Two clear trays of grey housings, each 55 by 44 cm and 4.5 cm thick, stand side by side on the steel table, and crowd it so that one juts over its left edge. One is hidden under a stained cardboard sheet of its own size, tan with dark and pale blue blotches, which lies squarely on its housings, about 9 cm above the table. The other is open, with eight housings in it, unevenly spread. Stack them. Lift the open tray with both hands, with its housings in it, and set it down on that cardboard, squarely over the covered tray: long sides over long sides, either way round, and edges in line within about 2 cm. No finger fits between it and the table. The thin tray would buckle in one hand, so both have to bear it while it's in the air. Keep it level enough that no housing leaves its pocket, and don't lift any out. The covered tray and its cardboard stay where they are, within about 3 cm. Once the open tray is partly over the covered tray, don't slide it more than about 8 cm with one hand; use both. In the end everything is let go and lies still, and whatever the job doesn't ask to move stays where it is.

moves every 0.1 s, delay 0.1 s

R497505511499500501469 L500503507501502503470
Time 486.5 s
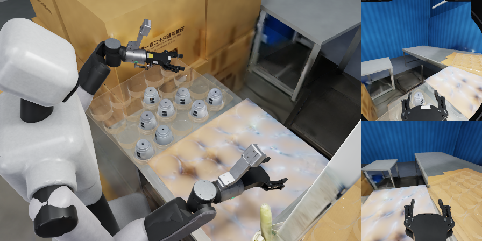C551 R568696355586526543545501411071e448723304 L500694474597524506506501400071e384722427

R493510521498499502469 L501506515502505507470
R489514532498498503480 L500506522504506509480
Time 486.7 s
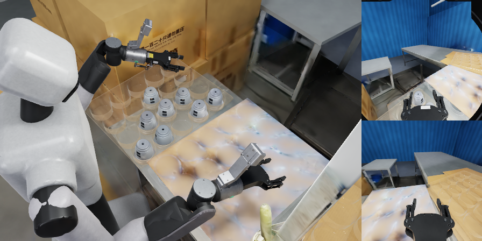C551 R568698357586528543545500410052e448723305 L500695475596527504504502400053e383722430

R488514533497499503500 L498506524504506510500
R487514535497498503500e501500508 L497507524504506510500
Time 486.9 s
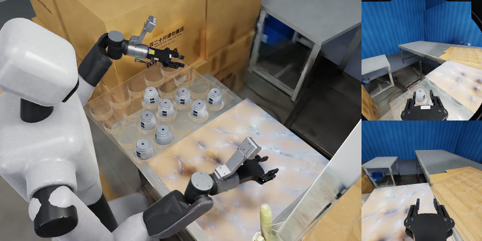C551 R566701363585530543545499411041e448724307 L500697479594534500499505400042e383719438

R486513535497498503500e502499506 L496507523504506510500
R486514533497498504500 L496508522504507510500
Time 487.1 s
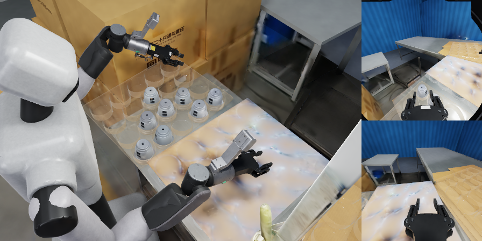C551 R563703369584533543546498411041e447724309 L499698484591540497494507400041e382715446

R485513534497497504500 L495508521504507510500
R485511533497498503500 L493509521504506510500
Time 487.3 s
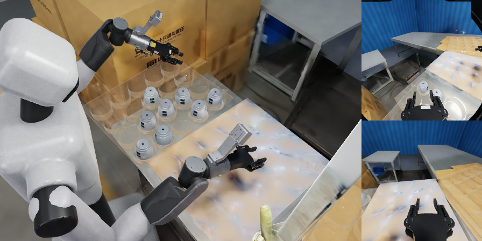C551 R560707376583536543547497412041e447724311 L498700488588547493488509401041e381710453

R483511533497498503500 L492510519504506510500
R482511534497498504500e504498509 L492510519504507510500e490467530
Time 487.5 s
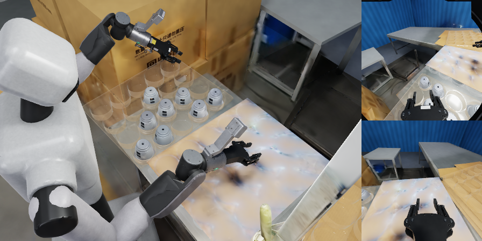C551 R558709382581539543548496412041e447724314 L497702491584553491483511402041e380705459

R482511533497498504500e507498507 L490510518504507510500e489463530
R482510532496497503500 L487513519504506511500
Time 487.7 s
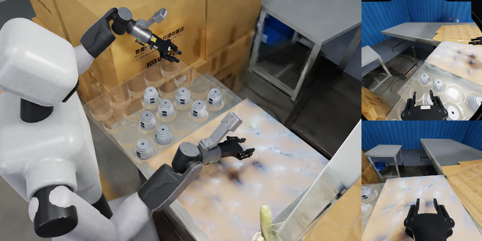C551 R554711388580543543549496413041e447723316 L496703495580558488477512403041e378699465

R481510531496497504500 L486515517503506512500
R480509532496497504500 L486513516503507511500
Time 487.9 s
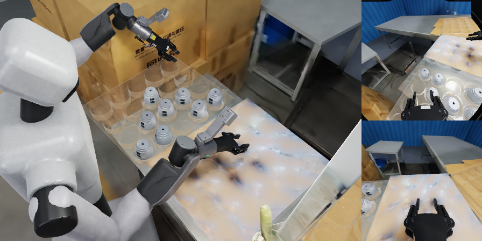C551 R550714394578546543550495414041e448723318 L493706498575565485471512405041e377692469

R480509532497497504500e504497513 L485511516504507510500e493459520
R480509531497497504500e506496510 L485512516504506510500e492457518
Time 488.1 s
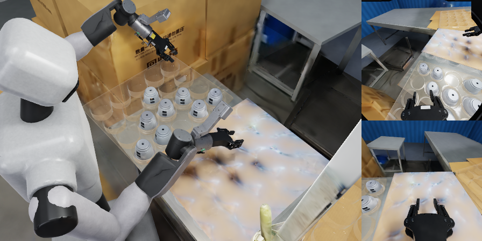C551 R546716400576549543552494415041e448722322 L490708500569570483465512407041e376686473

R480509529495496503500 L481516517505506512500
R478509530495496504500 L480516514504507512500
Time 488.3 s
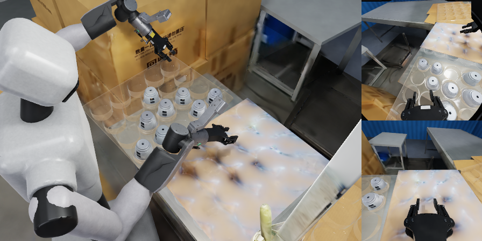C551 R543718406573553543554493416041e449722324 L487711503563575482460512409041e375678476

R477509529496497504500 L482513514504506510500
R477508529496497504500 L482514513504506510500e502470508
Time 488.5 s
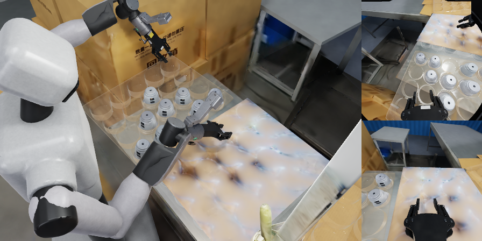C551 R538720411571556542556492418041e448721328 L483714506556581481454511412041e376673478

R476509529495496505500e512493510 L480515512504507510500e503473507
R478508527495496504500 L478514514505506511500
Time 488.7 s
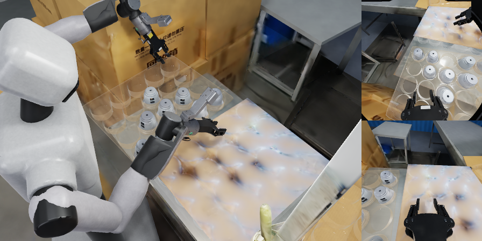C551 R533723417568560542558492419041e448720331 L480717508550584480449510414041e376668480

R479508525494496503500 L479515511503506510500
R477510526494496505500 L480516508503507510500
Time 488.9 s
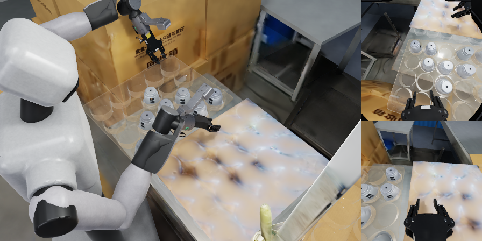C551 R529725422565564541560491421041e452718332 L475720510542589481445508417041e377666481

R479507525494496504500 L481517508503506509500e505485504
R480508523493496504500 L479518508504506510500
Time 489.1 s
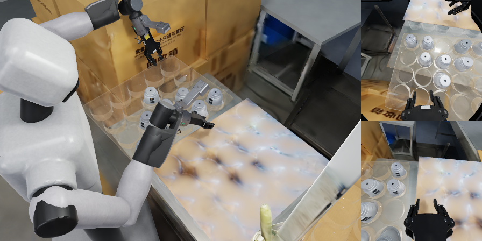C551 R524728427560569540563490423041e456716334 L471724512534592481440506420041e378665481

R478511523492496505500 L477520509504507510500
R482510520493497504500 L480519506503507509500
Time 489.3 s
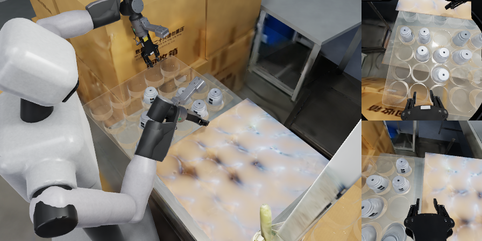C551 R519731431556574539565490425041e460713336 L466729513527595482436504423041e379662482

R486511517492498504500 L482519506503505509500
R488513513492499505500e530473511 L485519505503505508500
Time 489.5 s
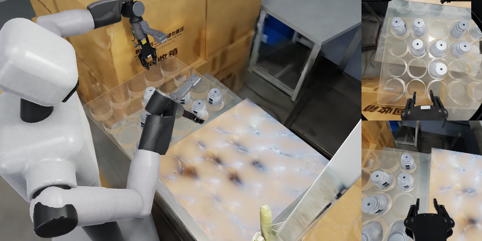C551 R514734435552578536567489427041e466709338 L462733514520596483432501426041e380660482

R494510510493499503500 L488518503503505506500
R495508508494500502500 L491515501502504505500
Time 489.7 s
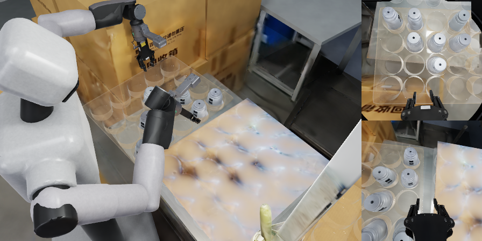C551 R511737438548582532568489428041e471705340 L459737515514598484430499429041e381659482

R497505505495500501500 L494510501501502504500
R500505504496501501500 L496510500500501503500
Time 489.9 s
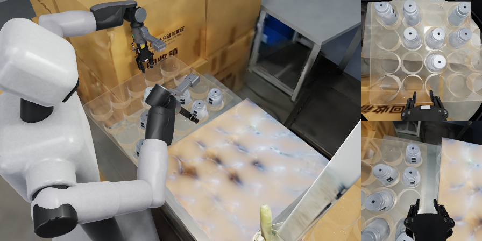C551 R510739439546584530569488429041e474701342 L457740515510598485428497430041e382659483

R500502501497502501500 L499505501
R503501499497502499500 L499506500501501501500
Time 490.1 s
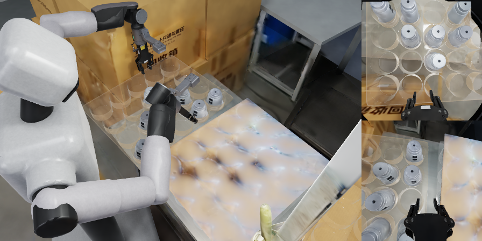C551 R509740440544585528569488429041e477698343 L457741516509599485428496431041e383660483

R499503499497502501500e521472503 L499506500
R500504499497502501500e520471504 L499508499500501501500
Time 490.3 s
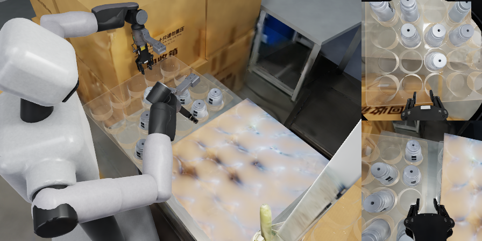C551 R508742440543586527568488428041e479695343 L457742516508599486428497431041e383660483

R509500499497501498500 L498509499500502502500
R504504500497501501500 L498509500
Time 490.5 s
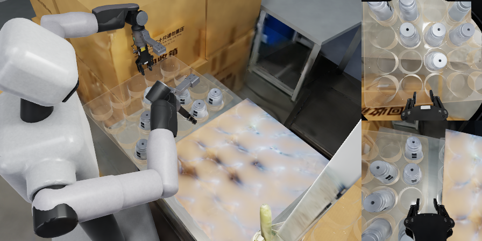C551 R509742440543587524567487427041e483689344 L457743516508599486427496432041e383660483

R498506502497501502500 L498508499
R501501502 L498505500
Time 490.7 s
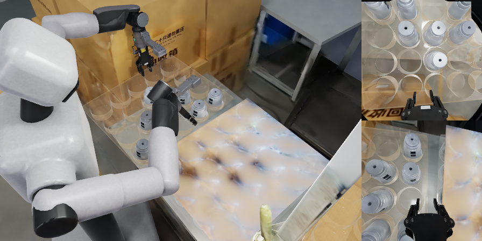C551 R508744440541589522567488427041e484686345 L456745516507599486427496432041e384661483

R508495500499500497500 L499503499
R503498500e499502500
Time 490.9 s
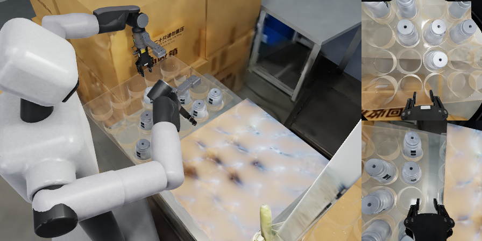C551 R509744440542588521567486427041e486682346 L456745516507599486426496432041e384661483

Re498504499
hold
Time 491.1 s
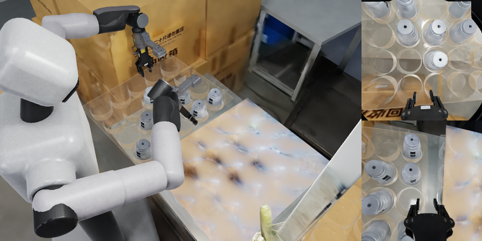C551 R509744440542588521567486427041e486682346 L456745516507599486426496432041e384661483

hold
hold
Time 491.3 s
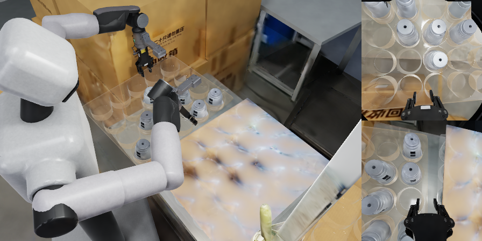C551 R509744440542588521567486427041e486682346 L456746516506599486426495432041e384661483

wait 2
R499510499 L498511498
R498520498 L496521496
R499532496 L495532496
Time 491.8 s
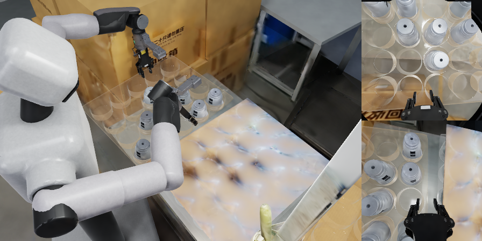C551 R509746440542588522567486427041e486683346 L456748515507599487427496432041e384661483

R501537495e498506498 L497536498
R501526495e500501499 L497525499
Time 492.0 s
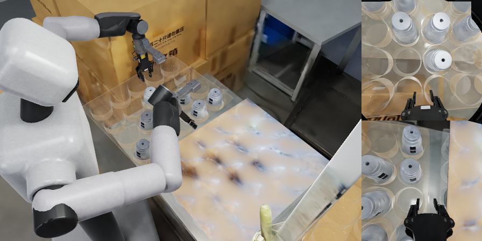C551 R509752440542588522567487427041e485684346 L456755515507599487426496432041e385663483

R502515496 L498515499
R503511499 L500511501
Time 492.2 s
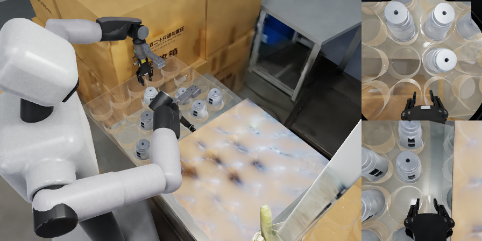C551 R509757439541589521567486427041e485685346 L455759515506599486426495432041e386665482

R502508499500499499460 L500508500500500501460
R499504499500499500460 L499503500500500501460
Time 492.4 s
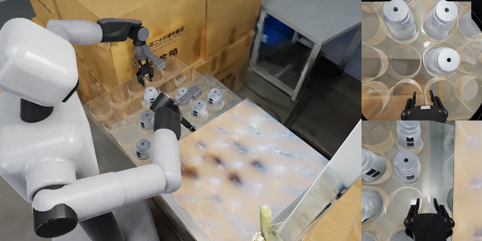C551 R510759439542588521567486427034e485685346 L455761515506599486426495432035e387665482

R499501500500500500472 L499500500500500500473
R501500499500500500492 L499499501500500500493
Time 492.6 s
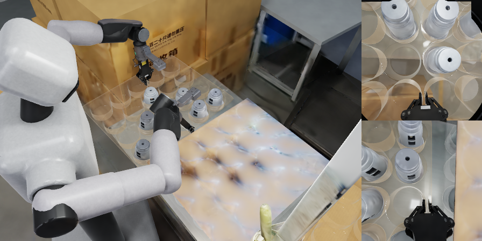C551 R509759439541588522567486427008e484685346 L455762514506599486426495432008e387666482

R501500499500500500493 L500499501500500500494
R501500499500500500493 L500499501500500500494
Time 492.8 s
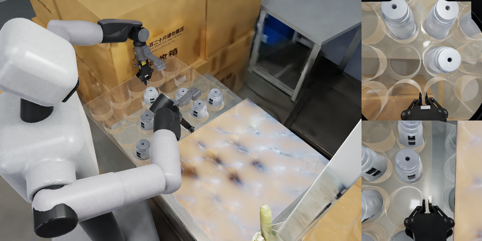C551 R509759439541588522567486427008e485685346 L455762514506599486426495432007e387666482

L499499501500499500494
R501496500 L499495501
R501491500 L500490501
R501479500 L500479501
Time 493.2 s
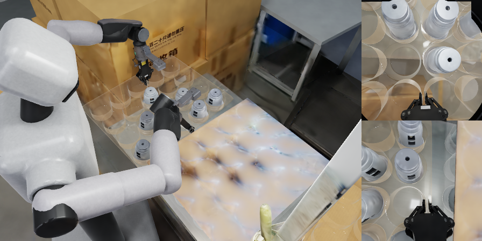C551 R509759438541589522567487427008e485685345 L454761514505599486427494432007e387665482

R503468501 L503469502
R504457502 L504458504
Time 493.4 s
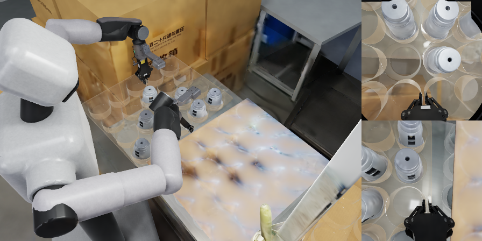C551 R508756438540589521567487427008e486684345 L454758514504599485427493432007e386664482

R504452502e513472500 L504453504
R505451503e514467501 L504452504
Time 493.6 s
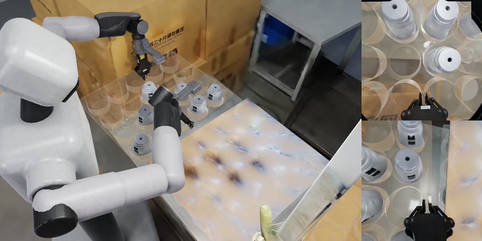C551 R508748438539589521567487427008e488681345 L454750513504599485427493432007e384661483

R507451503501499497493 L505454504
R505461503501500497493 L504463504
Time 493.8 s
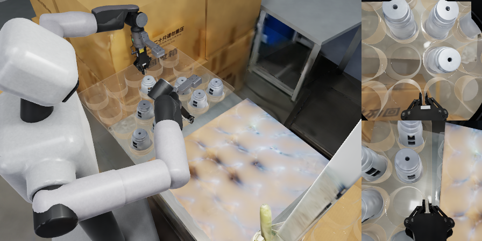C551 R508740438540589521567487427008e490676345 L454742513505599485427493432007e382658483

R504469503 L503467505e499472500
R503481503e505481502 L502476505e499480500
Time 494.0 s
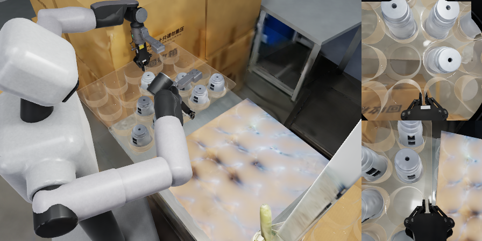C551 R509734438540589521567487427008e491672345 L454737513505599485427493433007e382654483

R503488503e504484501 L502483505e499487500
R504493502 L504490503
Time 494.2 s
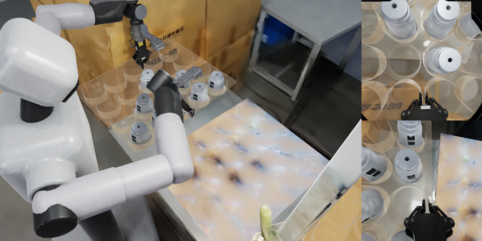C551 R508731438540589522567488427008e492670345 L454734514505599485427493432007e382651483

R504496500 L504495501
R503497500 L503497501
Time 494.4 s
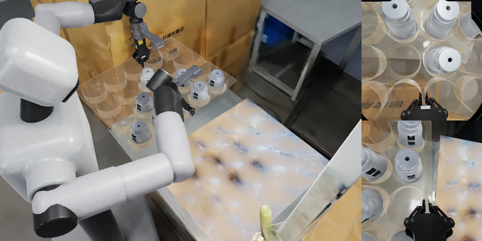C551 R508731439541589522567487427008e492669345 L454733514505599486427494432007e382650483

R503497500 L503497501
R503497500 L502498501
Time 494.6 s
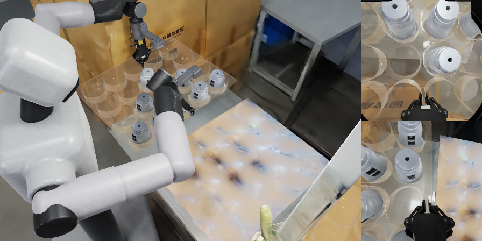C551 R509731439541589522567487427008e492668345 L454733514505599486427494432007e382650483

R502498500 L502498501
L501499501
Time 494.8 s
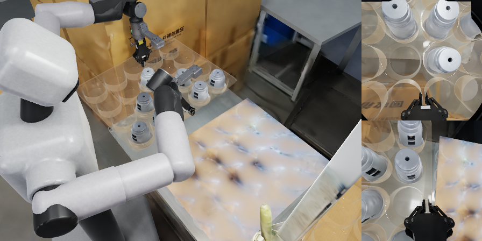C551 R509730439541588522567487427008e492668345 L455733514506599486427494432007e382650483

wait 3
R506500494 L506499495
R512500487 L512499489
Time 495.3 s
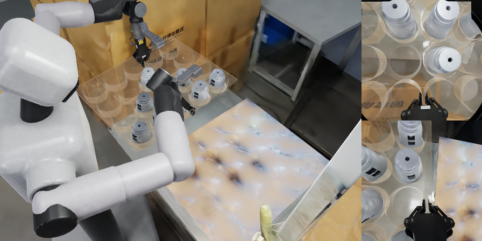C551 R509730438541588522567487427008e492668344 L455732514506599486427495432007e382650483

R520500478499500499493 L521499481500502500494
R524500473e514488477 L525500476
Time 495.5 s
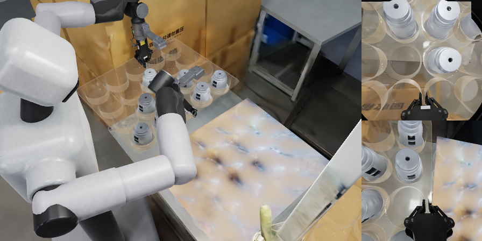C551 R512730436542588522567486427008e494668342 L458732511506599486427495432007e383649483

R519501480e511485483 L518501481
R519500479499501499492 L518501480
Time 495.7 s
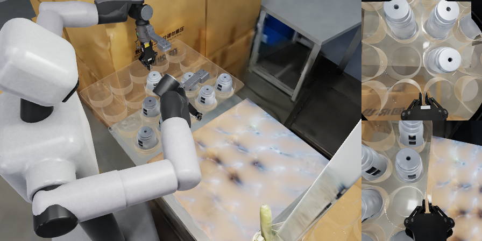C551 R516730431542588521567485427008e496666337 L463732507506599486426495433007e386648483

R521499476 L521502478
R525500471499501499492 L526502473500502500494
